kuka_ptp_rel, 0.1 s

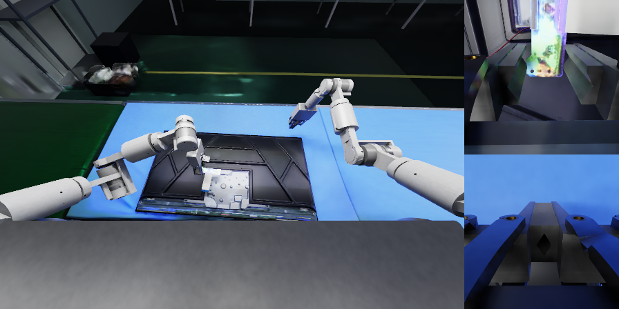R joints 141 -79 -73 -48 4 86 3, 754 -367 100, 24 4 -97, -6 -100 -5, 0. L joints 47 92 -39 -87 -36 106 19, 461 154 107, 1 0 -100, -99 11 -1, 33. Torso joints 66. Base. Camera 108 -1 841, 51 0 -86, 0 -100 0

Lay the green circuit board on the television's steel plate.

L: PTP_REL {A1 0.53, A2 2.24, A3 1.77, A4 1.14, A5 1.10, A6 -0.97, A7 -1.23}
L: GRIP(29.2)
